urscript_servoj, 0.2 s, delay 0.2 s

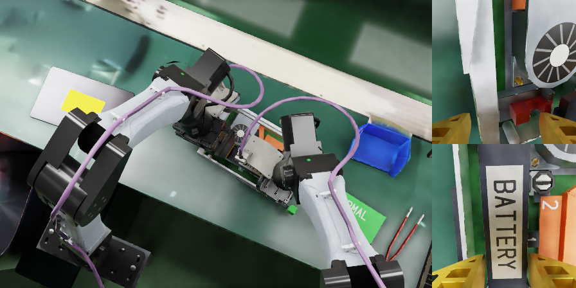R joints 30 100 58 -38 -12 -51, 269 -35 38, 4 27 -96, 99 -14 0, 29. L joints -14 104 61 -46 20 -5, 286 100 33, -6 -34 -94, -14 -93 35, 50. Camera 57 -7 1064, 22 9 -97, 39 -92 0
servoj([0.5228, 1.7443, 1.0174, -0.6631, -0.2126, -0.8881]) # right
rq_move(175) # right
servoj([-0.2438, 1.8186, 1.0681, -0.8003, 0.3542, -0.0927]) # left
rq_move(118) # left

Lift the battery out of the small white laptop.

servoj([0.5438, 1.7692, 1.0565, -0.6742, -0.2126, -0.8612]) # right
rq_move(204) # right
servoj([-0.2462, 1.8230, 1.0493, -0.7588, 0.3432, -0.1090]) # left
rq_move(117) # left
